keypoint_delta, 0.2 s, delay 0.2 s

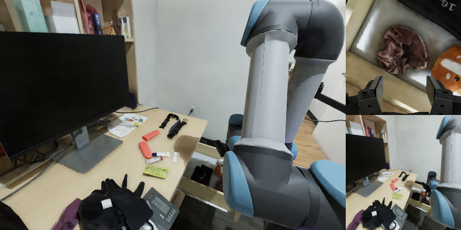R 322 599 593, 9 100 1, -11 0 99, 49. Camera 533, 3 46 89, 100 -6 0

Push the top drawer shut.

R637487506447500553476500458
